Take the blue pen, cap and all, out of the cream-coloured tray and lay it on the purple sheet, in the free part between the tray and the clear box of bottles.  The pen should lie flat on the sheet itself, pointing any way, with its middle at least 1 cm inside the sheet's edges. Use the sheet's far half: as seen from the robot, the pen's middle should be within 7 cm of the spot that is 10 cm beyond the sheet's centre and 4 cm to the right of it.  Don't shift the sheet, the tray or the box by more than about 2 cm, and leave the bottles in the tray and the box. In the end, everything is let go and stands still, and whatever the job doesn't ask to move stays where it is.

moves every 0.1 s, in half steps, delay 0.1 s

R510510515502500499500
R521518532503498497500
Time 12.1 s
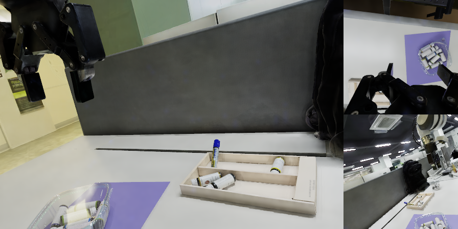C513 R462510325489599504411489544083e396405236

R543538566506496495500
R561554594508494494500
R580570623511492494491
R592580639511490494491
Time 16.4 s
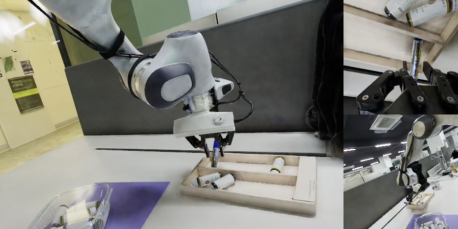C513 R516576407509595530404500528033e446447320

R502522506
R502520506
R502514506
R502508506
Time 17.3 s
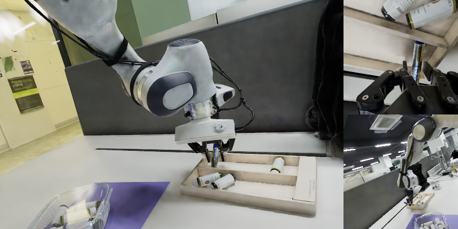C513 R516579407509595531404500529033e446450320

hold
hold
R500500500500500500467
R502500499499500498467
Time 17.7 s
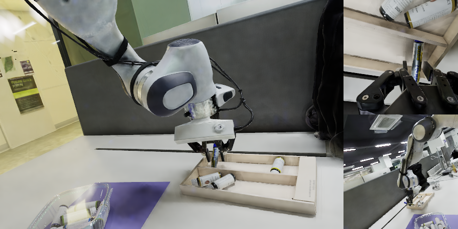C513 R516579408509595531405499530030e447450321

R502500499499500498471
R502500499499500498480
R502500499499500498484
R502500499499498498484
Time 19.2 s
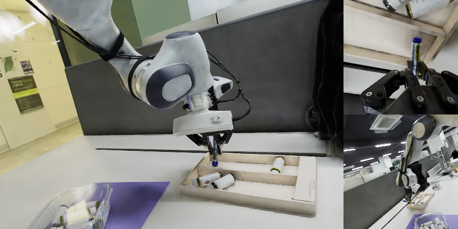C513 R515571410511594531405501531017e442445320

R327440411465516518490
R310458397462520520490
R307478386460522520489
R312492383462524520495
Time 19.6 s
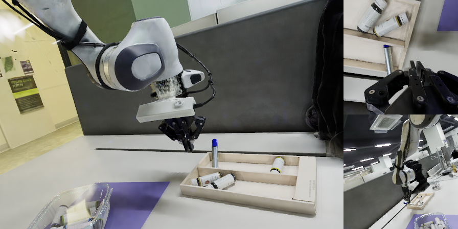C513 R492566402507599515407501538000e429434319

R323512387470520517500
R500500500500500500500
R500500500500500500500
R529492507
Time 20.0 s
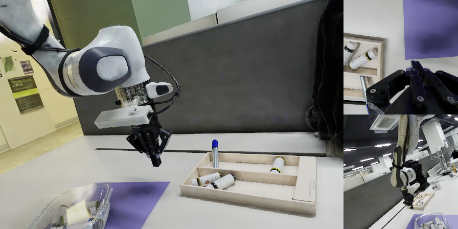C513 R478568397505600508410501543001e421430318

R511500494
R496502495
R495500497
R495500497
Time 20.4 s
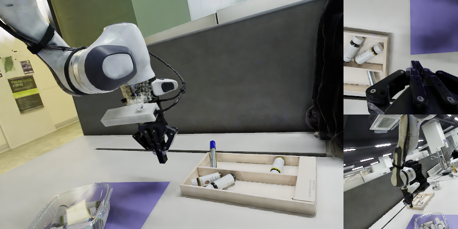C513 R480568397505600507410501543001e422430318

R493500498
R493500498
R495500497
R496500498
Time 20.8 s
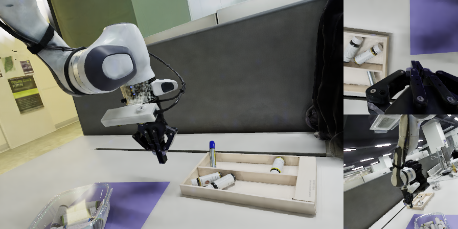C513 R480568397505600507410501543001e422430318

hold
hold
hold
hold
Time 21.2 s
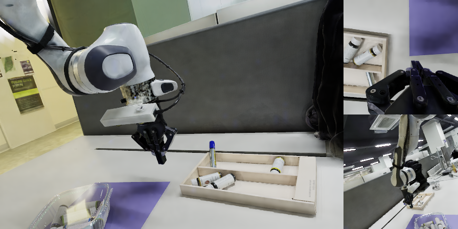C513 R479568396504600507410501543001e422430318

hold
hold
hold
hold
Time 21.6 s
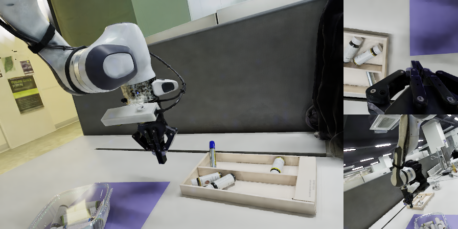C513 R479568396504600507409501542001e422430318

hold
R515492503504496499514
R532486505507494499505
R567476513515486496513
R596468517521482494506
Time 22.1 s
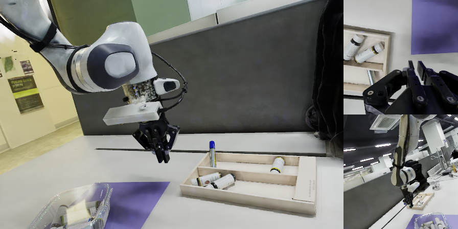C513 R483567397504600508408500539009e425430317

R621468522526478494520
R635472527531476493512
R626484529529476492511
R615498530526478491500
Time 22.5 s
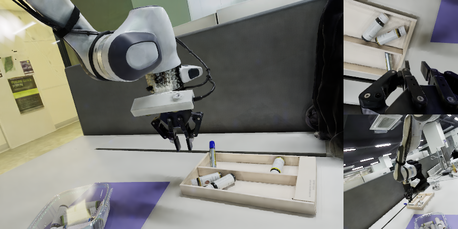C513 R498562398504598519404498529027e433431314

R584510530519484492500
R558516530516490495500
R531516529512494496500
R515514524509498495500
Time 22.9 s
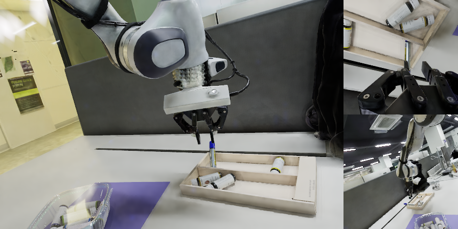C513 R511561400503596527402498520029e442434312

R508510519506500495500
R504508515506502495500
R504506512505502496500
R506506511505502496500
